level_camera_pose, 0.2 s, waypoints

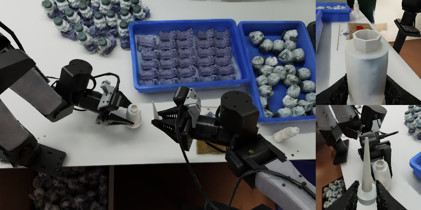R 52 536 162, -89 36 28, 39 29 87, 24. L -15 643 203, 94 24 -25, -25 -6 -97, 45. Camera 700, 9 93 35, 100 -9 0
R513634291411536528539529587024 L496661301594524475475494403045

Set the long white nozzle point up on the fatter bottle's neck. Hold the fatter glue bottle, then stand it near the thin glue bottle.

R511625293404513524525510596000 L501659299594522474473498404000
